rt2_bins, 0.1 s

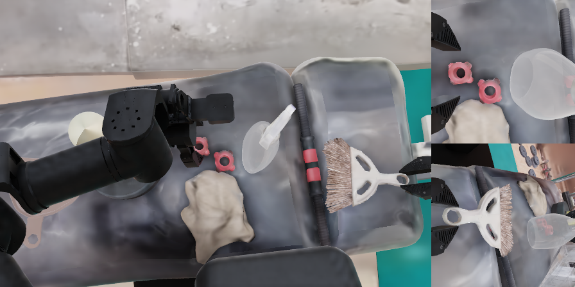R 233 -379 54, 4 80 -60, 97 -18 -18, 28. L 365 57 77, -3 -19 -98, -99 10 1, 66. Camera 147 43 1085, 20 -2 -98, -12 -99 0

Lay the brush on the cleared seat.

0 131 126 115 126 122 125 255 128 128 128 128 128 128 98
